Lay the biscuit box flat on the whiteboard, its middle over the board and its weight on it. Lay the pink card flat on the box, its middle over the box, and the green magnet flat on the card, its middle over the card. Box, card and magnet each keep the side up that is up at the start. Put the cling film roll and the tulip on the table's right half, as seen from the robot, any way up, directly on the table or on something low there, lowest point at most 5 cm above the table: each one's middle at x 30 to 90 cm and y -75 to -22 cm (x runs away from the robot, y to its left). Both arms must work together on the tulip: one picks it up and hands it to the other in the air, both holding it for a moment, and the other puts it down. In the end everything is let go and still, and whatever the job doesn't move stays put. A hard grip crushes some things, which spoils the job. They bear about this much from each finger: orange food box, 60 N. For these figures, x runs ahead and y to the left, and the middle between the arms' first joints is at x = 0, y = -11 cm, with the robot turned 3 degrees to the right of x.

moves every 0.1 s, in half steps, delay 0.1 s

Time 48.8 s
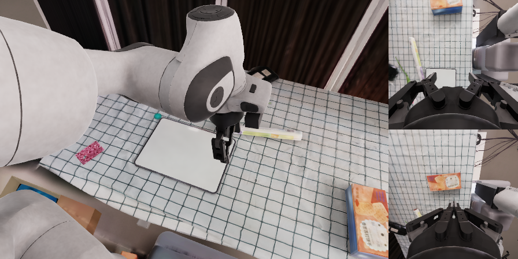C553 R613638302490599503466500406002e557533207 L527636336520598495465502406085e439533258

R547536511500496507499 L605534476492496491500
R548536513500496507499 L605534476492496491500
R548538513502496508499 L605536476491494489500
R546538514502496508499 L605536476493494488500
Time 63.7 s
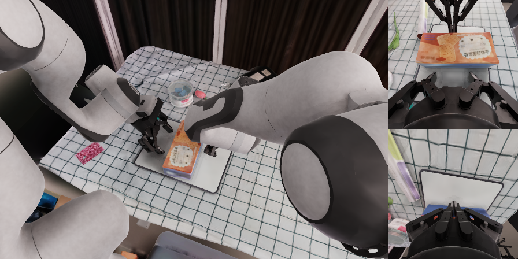C553 R514690371473596508478502403002e551554281 L476692380554583489474504403085e428546318

R541422471499500498540 L467420504496506509460
R528406469496500498540 L489420509500512516460
R538402470496502498540 L510436517501514521460
R552406470495506496538 L525454522500514523468
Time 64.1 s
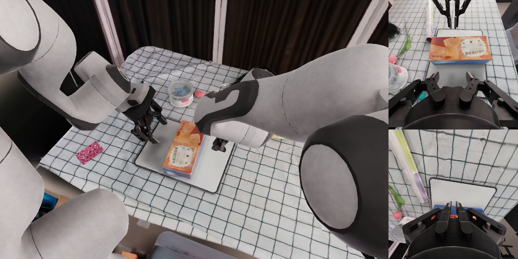C553 R519680371472596509477502403021e554549276 L473681385553584490471507405063e431543313

R560420472494508494529 L530468522497510523477
R578434474493510493521 L533478531497510523486
R586446476492512491513 L535482542498510524500
R593456476492514491500 L537486553502510527500
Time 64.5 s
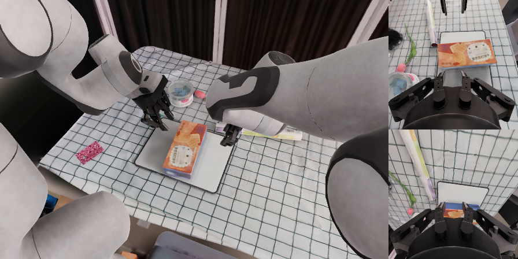C553 R528669371473596510474503403051e556544269 L480676391545589489463507407039e436542313

R597462478492514491500 L540492562502510527500
R600466479492514491500 L542500566502510527500
R598468480492514491500 L543504570502510527500
R598472480492514491500 L544510572502510527500
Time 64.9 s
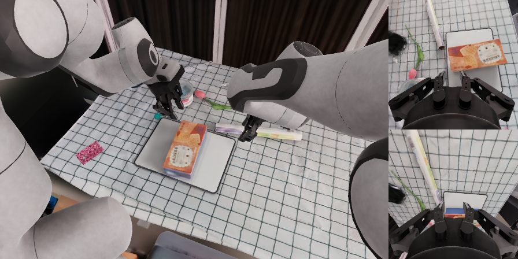C553 R543665372476597510468502405051e559542266 L489673401535593491456508411039e440544317

R596472481490514492500 L542510573502510527500
R597476483490514492500 L542512573502510527500
R597476485490516492500 L540512574502510527500
R597476490492516491500 L539514575503510528500
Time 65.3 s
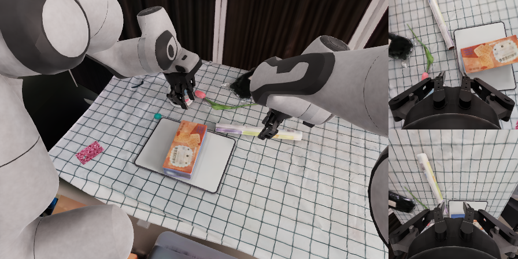C553 R557662371479597510462502407051e562541264 L498673412526596493449508415039e444549324

R596478493492516491500 L538514578503510528500
R595480494493514493500 L538518578504508530500
R592482493491514494500 L536518579504508530500
R568486492491510494500 L520518560504504526500
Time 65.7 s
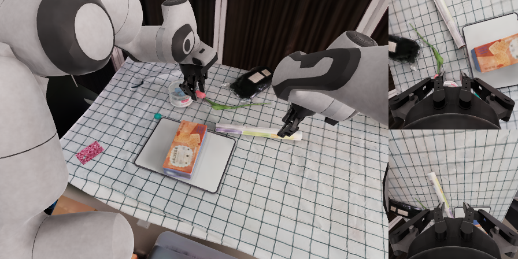C553 R572660372482598511456502410051e564541264 L506673422517598495442506419039e449555331

R547490492492508495500 L516520556503502524500
R529494494492506495500 L507520550503502524500
R520496495492504495500 L503518547503502524500
R517496494492504495500 L503514543505500523500
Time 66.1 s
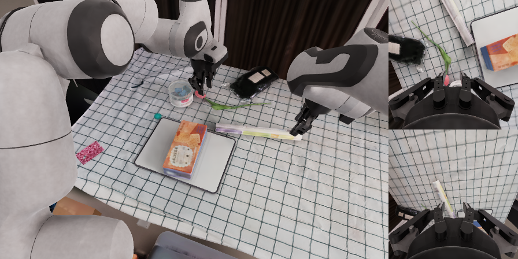C553 R578659372483598511454502411051e566541264 L512675429512599497438505422039e454561336

R515498493492504495500 L500518535504500521500
R512500493492504495500 L495520526503498520500
R510500494492504495500 L490520522503498520500
R507500493492504495500 L486520520503496520500
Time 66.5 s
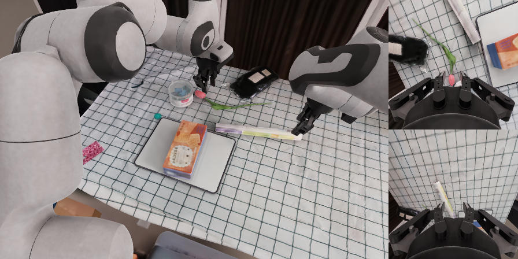C553 R579659372483598511454502411051e566541264 L515677432509600498435504424039e457565338

R507500493492504495500 L486518520503496520500
R507500493493504497500 L487518517503496520500
R505500497493502497500 L487516517503496517500
L485512514503496517500
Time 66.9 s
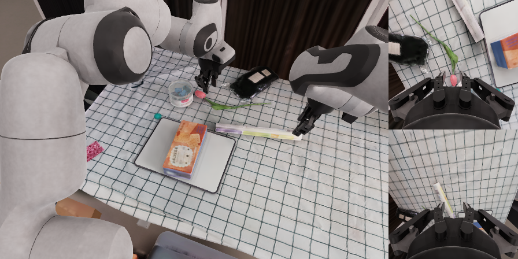C553 R579659371484598509452500412051e566541264 L516679434507600499434504425039e458567340

L482508509503494517500
L479504508502494515500
L478502506502494515500
L478502506502494515500
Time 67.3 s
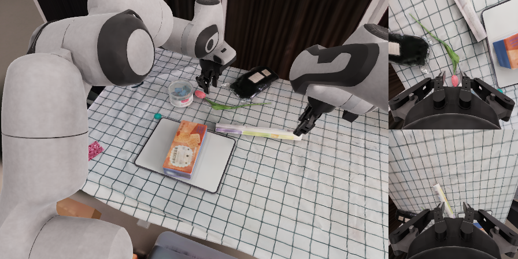C553 R580659371485599507452499412051e566541264 L516680435507600499434504425039e459568340

L479502504502494515500
L483502503501494513500
L491500501501496509500
L496500500
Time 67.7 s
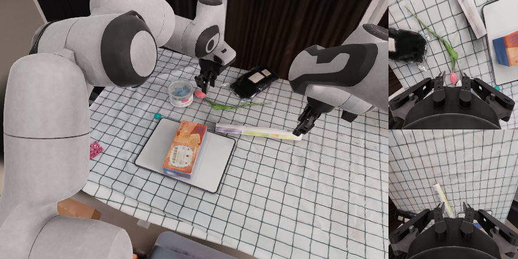C553 R580659371485599507452499412051e566542265 L514680435501600500436500423039e460568340

hold
hold
hold
hold
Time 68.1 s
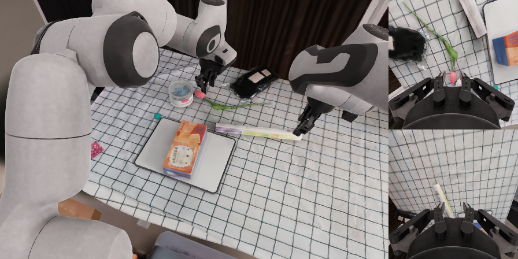C553 R580659371485599507452499412051e566542265 L513680435499600500436500423039e461569340

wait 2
L499520505
L494540513
L494554513
L498562513
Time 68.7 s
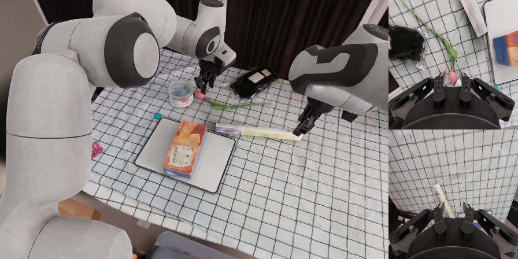C553 R580659371485599507452499412051e566542265 L512684435499600499437498423039e461570341

L503558512
L506550510
L507538512
L507528512
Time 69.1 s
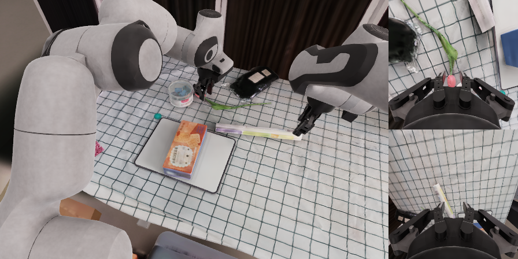C553 R580659371485599507452499412051e566542265 L512692435499600498437498423039e461575344

L507520512
L506516510
L506510510505502497493
L504506510505502497493
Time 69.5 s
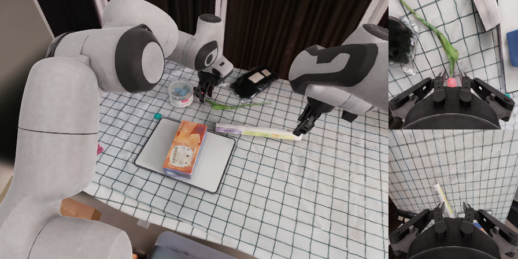C553 R580659371485599507452499412051e566542265 L512695436499600498436498423037e462576345

L504502510503502498479
L504502510503502498484
L504500510503502498472
L504500507503502498481
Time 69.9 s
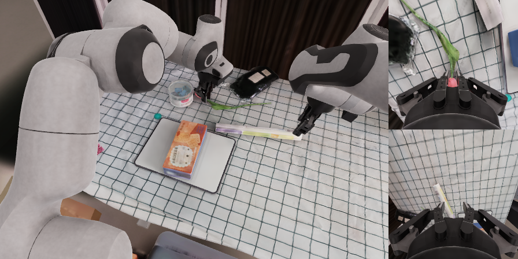C553 R580659371485599507452499412051e566542265 L512695436499600498436498423016e462577345

L504502507503502498484
L502502503502502499490
L501502502502502499495
hold
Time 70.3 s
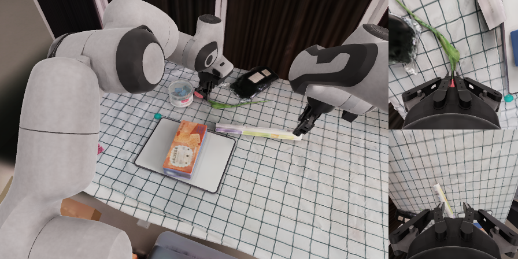C553 R580659371485599507452499412051e566542265 L513695437500600499436500423004e462577345

L501472497500506500500
L503440493500512500496
L522408470500522500497
L538382447498528501497
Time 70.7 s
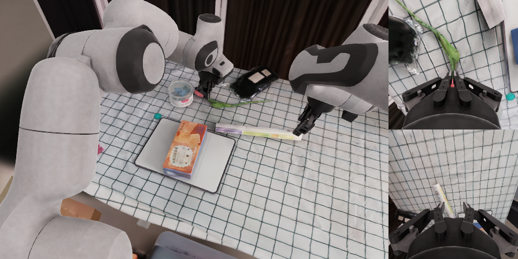C553 R580659371485599507452499412051e566541264 L514692438501600501433501426003e462575344

L548386421497534502497
L548402405495536503497
L541426398495538503497
L535444396493538504497
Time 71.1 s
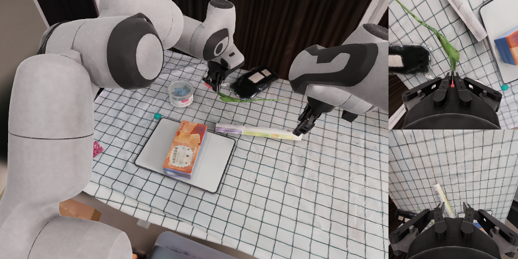C553 R580659371485599507452499412051e566541264 L524678431502600502421503439003e463567339

L533456398493538504497
L533460400496536505497
L519468423496526505497
L514470428496524505497
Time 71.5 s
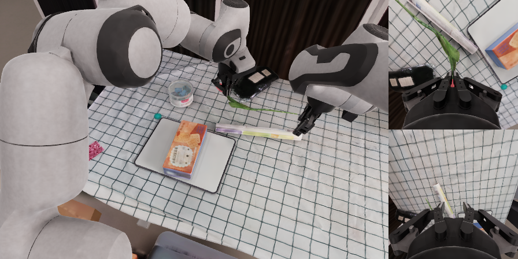C553 R580659371485599507452499412051e566541264 L532674421502600501412502453003e464562335

L511472437498524504497
L509474438498522504497
L506476445499518505497
L505478450499516505497
